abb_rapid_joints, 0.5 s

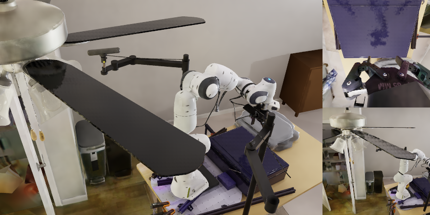R joints -109 13 -71 -123 14 125 -6, -545 -19 253, 2 0 -100, -2 -100 0, 87. Camera 719 987 1510, -41 -70 -59, -86 50 0
MoveAbsJ [-109.0,13.2,-71.3,-122.6,14.4,125.0,-6.3], vmax, fine, tool0;
g_MoveTo 87.3;

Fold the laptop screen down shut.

Stop;
